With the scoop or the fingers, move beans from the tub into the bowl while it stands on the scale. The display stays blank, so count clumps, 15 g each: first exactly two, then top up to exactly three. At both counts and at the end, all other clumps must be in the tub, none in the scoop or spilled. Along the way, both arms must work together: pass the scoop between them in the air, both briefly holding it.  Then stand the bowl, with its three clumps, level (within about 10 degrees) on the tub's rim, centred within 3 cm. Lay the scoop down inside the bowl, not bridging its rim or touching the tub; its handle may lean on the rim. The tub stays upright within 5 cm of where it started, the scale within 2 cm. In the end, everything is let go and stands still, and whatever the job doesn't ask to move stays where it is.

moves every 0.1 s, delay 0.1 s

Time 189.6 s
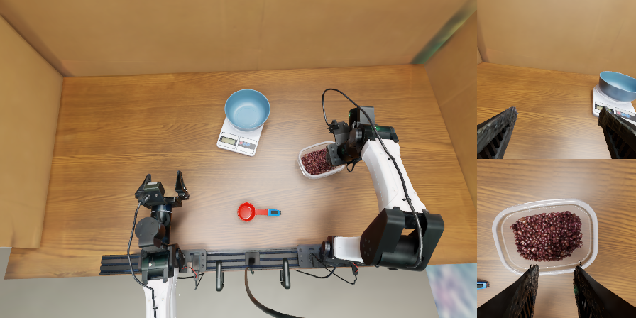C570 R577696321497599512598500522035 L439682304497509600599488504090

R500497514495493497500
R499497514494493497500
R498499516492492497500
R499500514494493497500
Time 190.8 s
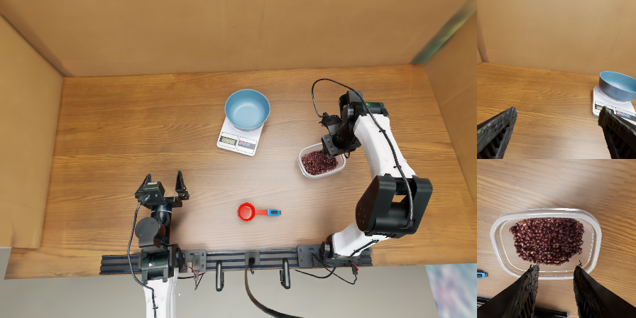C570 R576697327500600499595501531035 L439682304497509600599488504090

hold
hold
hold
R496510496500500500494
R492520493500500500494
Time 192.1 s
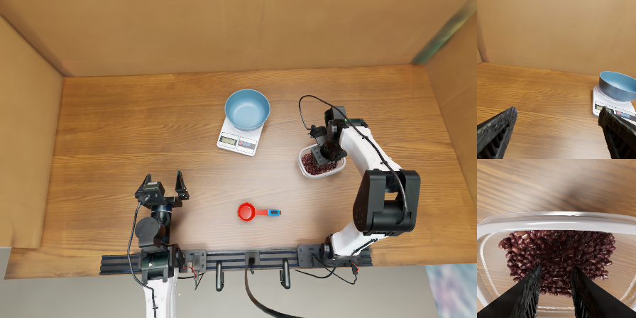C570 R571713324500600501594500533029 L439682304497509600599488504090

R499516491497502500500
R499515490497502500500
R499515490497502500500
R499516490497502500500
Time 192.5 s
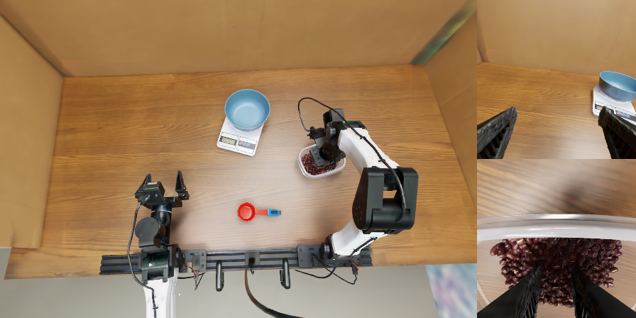C570 R571715325500600501594500533029 L439682304497509600599488504090

R499518490497502500500
R499517490497502500500
R499515489497502500500
R500514489496502500500
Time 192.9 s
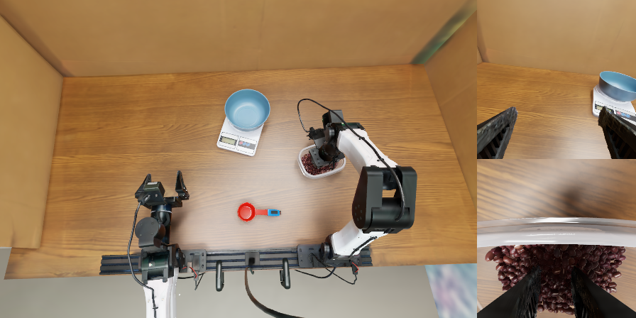C570 R571716325500600502594499533029 L439682304497509600599488504090

R500514489496502500500
R500514489496502500500
R499514489496502500500
R500513489496502500500
R500513489496502500500
R500513489496502500500
R500513489496502500480
R500514489496502500480
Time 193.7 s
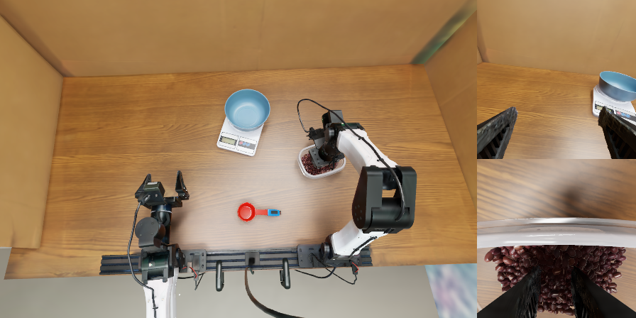C570 R571717325501600502594499533020 L439682304497509600599488504090

R499513489497502501490
R499510491497502501491
R500508491497502501491
R500508491497502501490
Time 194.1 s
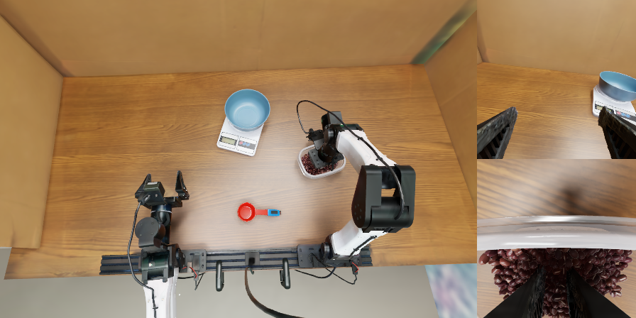C570 R571718324501600501594499533019 L439682304497509600599488504090

R500508491497502501490
R500507492497501501490
R500507492497501501490
R500507492497501501490
R500507492497501500490
R500507492497501501490
R500507492497501501490
R500498494497501501490
R500488497497501501490
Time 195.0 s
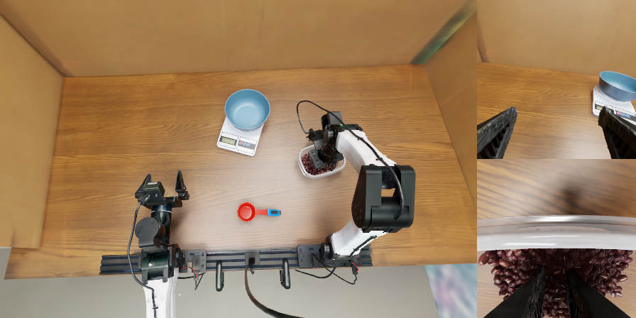C570 R571718324501600501595499533019 L439682304497509600599488504090

R500479502
R500472507
R500463512503501500490
R500457513505501500490
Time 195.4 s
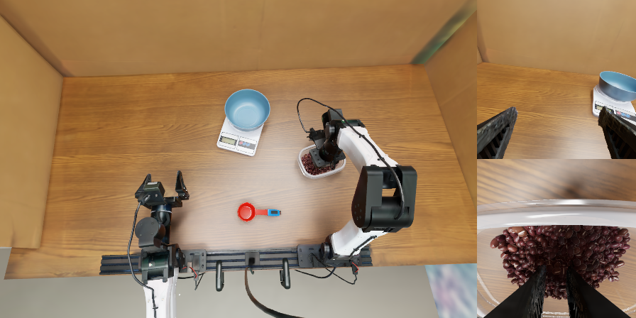C570 R571713323501600494595501532019 L439682304497509600599488504090

R500452512505501500490
R500448511507501501490
R500446511508501501490
R500445510509501500490
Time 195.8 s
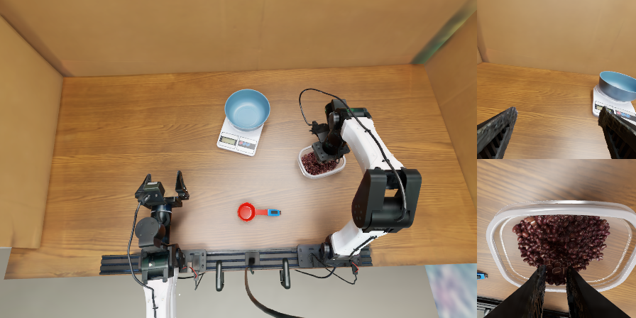C570 R571702323501600492595502532019 L439682304497509600599488504090

R500458510509501500490
R500471509508501501490
R500480505506501501490
R500482504506501501490
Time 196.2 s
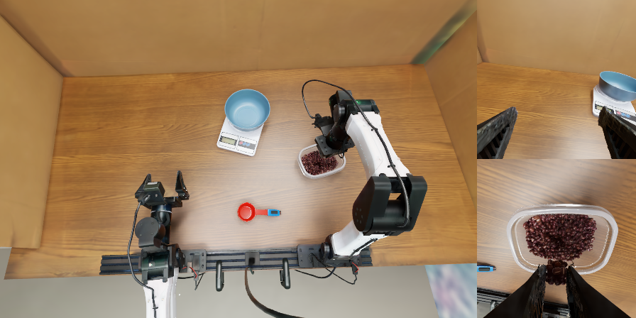C570 R571696325501600494595501532019 L439682304497509600599488504090

R500483505506501500490
R500483504506501500490
R501484504505501500490
R500489502504501501490
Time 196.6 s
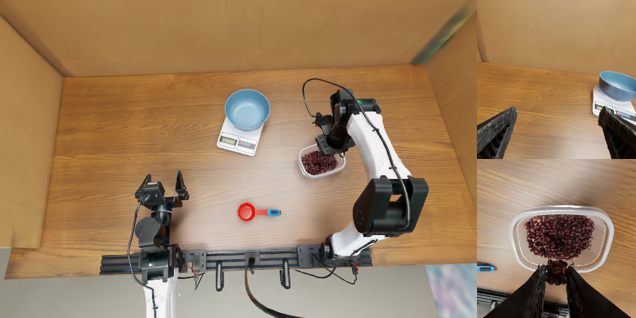C570 R571692325501600497595500532019 L439682304497509600599488504090

R500495502
hold
hold
hold
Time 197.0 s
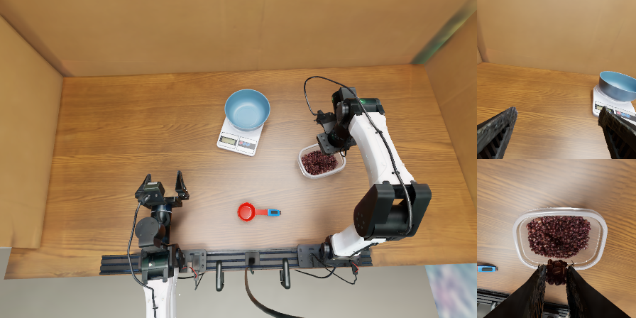C570 R571691326501600499595499532019 L439682304497509600599488504090

R489500508502499501490
R477500517504498502490
R468499524506498503490
R462502528506498504490
R462507527505499504490
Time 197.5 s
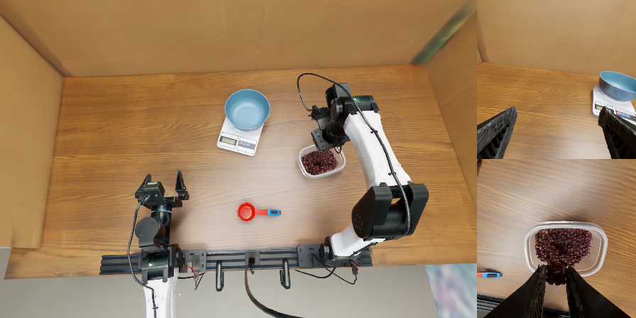C570 R563688332499600508594498534019 L439682304497509600599488504090

R462509527504499504490
R462508527504499504490
R461507528504499505490
R461508527504499505490
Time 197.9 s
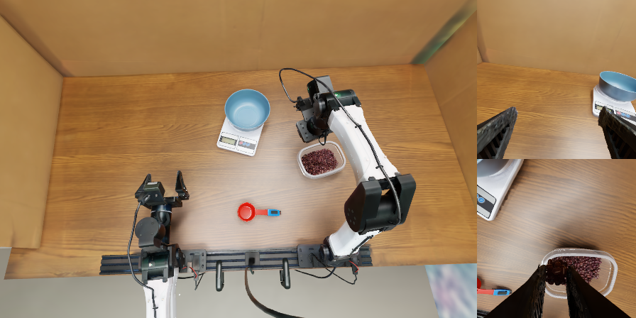C570 R552688340496599516593498536019 L439682304497509600599488504090

R461509527504498504490
R461509526504498504490
R461509527504498504490
R462509527504498504490
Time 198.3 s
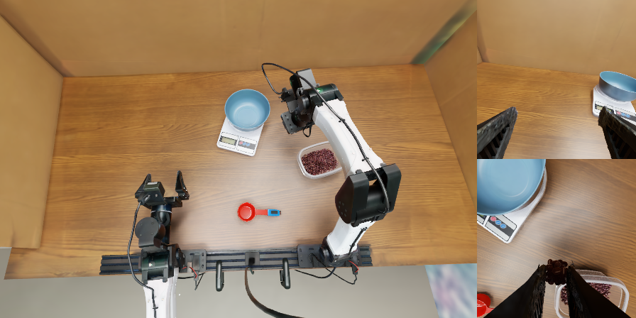C570 R540687349491597524592499539019 L439682304497509600599488504090

R461510527504498504490
R461510526504498503490
R461511526504498503490
R461511527505498503490
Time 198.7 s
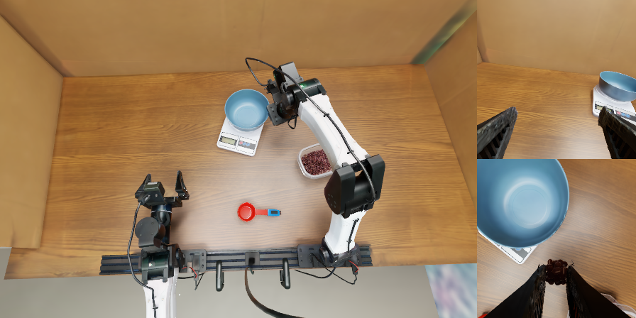C570 R528686358486594531591500541019 L439682304497509600599488504090

R462511527505498503490
R463512527505498502490
R463512527505498502490
R463514528505498502490
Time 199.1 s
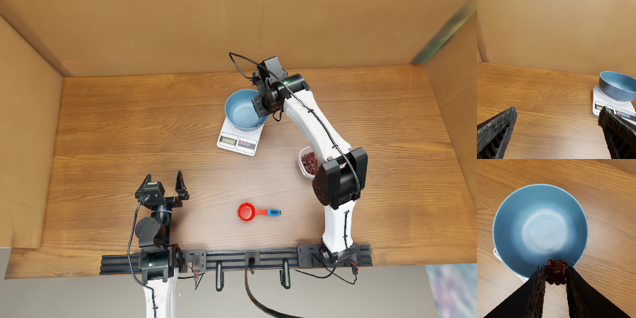C570 R515685366480590539590501544019 L439682304497509600599488504090

R463516528505498501490
R469528525503499500490
R475540521
R485548515
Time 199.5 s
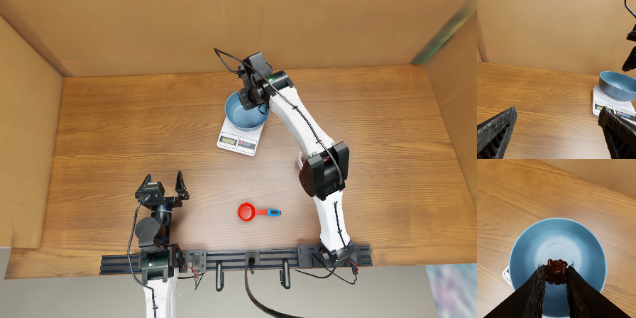C570 R505688374476587544589501546019 L439682304497509600599488504090

R491549511498501497490
R495544507498501497490
R497538502497501496490
R499541499495500495490
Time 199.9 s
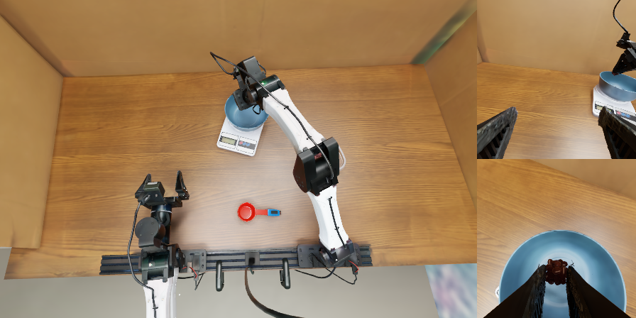C570 R502694378475585546589501546019 L439682304497509600599488504090

R499544498495500495490
R498542499495500496490
R499540498495500496490
R499540497495500496490
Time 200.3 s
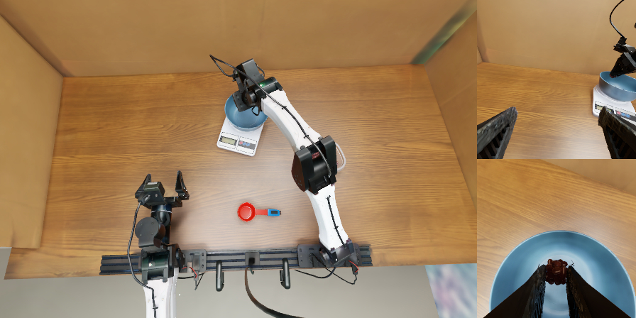C570 R502698379476586545589501546019 L439682304497509600599488504090

R499539498496500496490
R499539496495500496490
R500540496495500495490
R500537495495500495490
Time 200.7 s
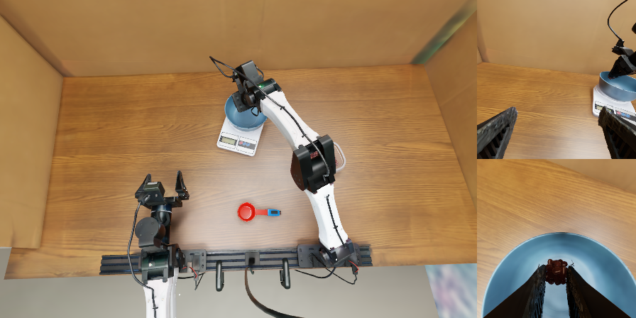C570 R501701380475585546589501546019 L439682304497509600599488504090

R500534495495500495490
R500532495495500496490
R500531495495500496490
R500529495496500496490
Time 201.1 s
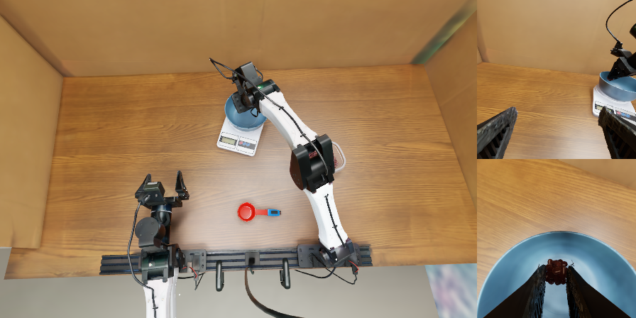C570 R501702380476586545589501546019 L439682304497509600599488504090

R500528495496500496490
R501524495496500497490
R501517497497500498490
R502509499
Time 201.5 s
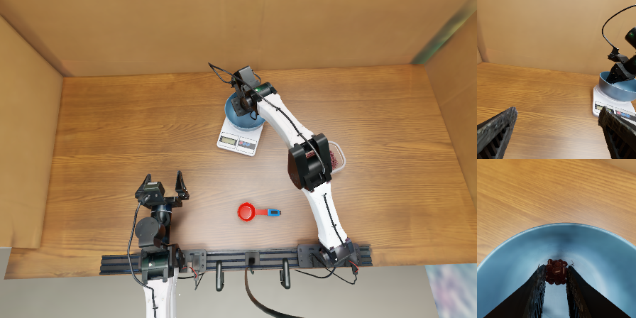C570 R501709379478588542589500546019 L439682304497509600599488504090

R501502500
hold
hold
R500498500
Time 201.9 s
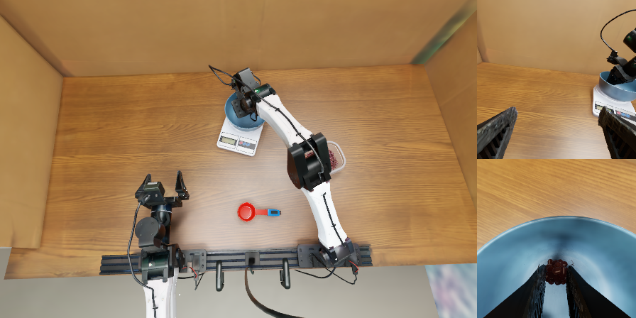C570 R501710379479589541589500546019 L439682304497509600599488504090

R500498500
R500498500
R500497501
R500497500
R500497501
R500497500
R500497501
R500497501
R500497500
R500497500
R500497501
R500497500
R500498500501500500514
R500498500501500500512
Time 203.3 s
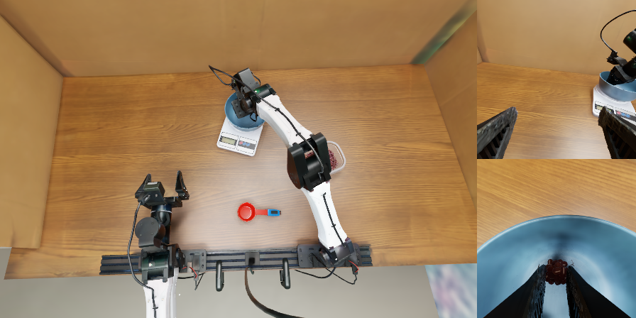C570 R501710379479589541589500546022 L439682304497509600599488504090

R500498500500500500508
R500496500
R500496501
R500496501
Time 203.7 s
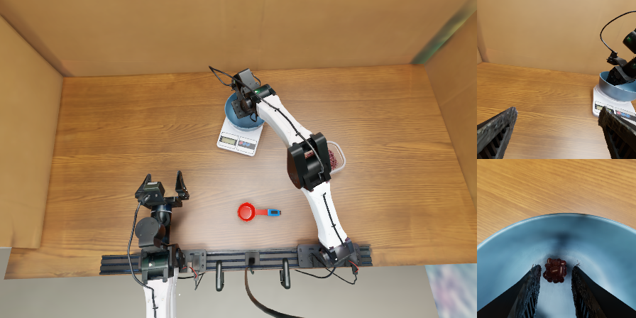C570 R501710378479589541589500546031 L439682304497509600599488504090

R501482499
R503469496502500500500
R503454497504500502500
R503441498506500503500
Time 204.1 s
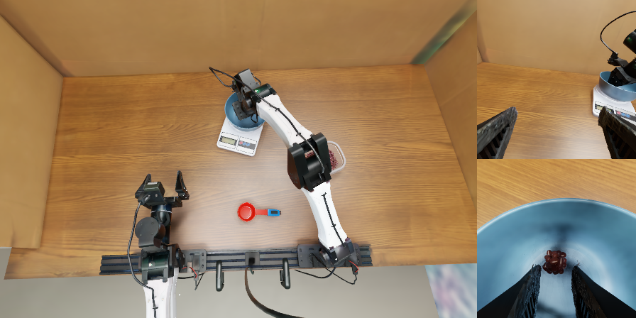C570 R503708376481591538589500546031 L439682304497509600599488504090

R506437497506500503500
R509439495506500503500
R518457488502501501500
R526473482499501500500
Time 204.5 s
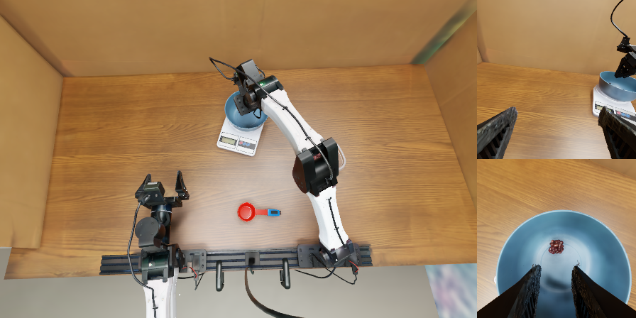C570 R504692372479589541589500546031 L439682304497509600599488504090

R536488477496502498500
R540499474493502497500
R539502473492501497500
R537500473493501498500
